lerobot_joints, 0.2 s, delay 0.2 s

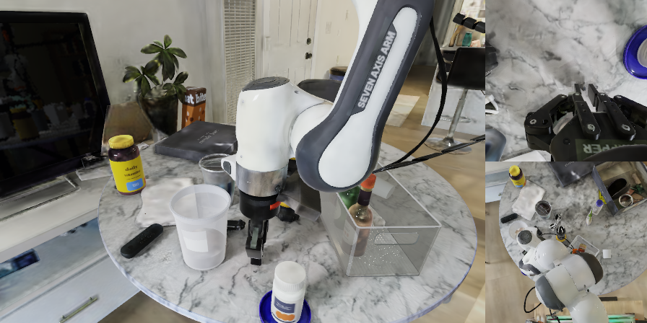R joints 21 41 10 -121 -23 163 10, 453 309 18, 1 1 -100, -63 77 0, 20. Camera 148 597 444, 69 -57 -45, -63 -77 0
{"j1.pos": 21.2, "j2.pos": 40.7, "j3.pos": 9.9, "j4.pos": -121.4, "j5.pos": -23.0, "j6.pos": 163.4, "j7.pos": 10.5, "grip.pos": 23}

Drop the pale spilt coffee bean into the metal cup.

{"j1.pos": 21.9, "j2.pos": 41.2, "j3.pos": 9.4, "j4.pos": -121.4, "j5.pos": -23.1, "j6.pos": 164.3, "j7.pos": 11.0, "grip.pos": 23}
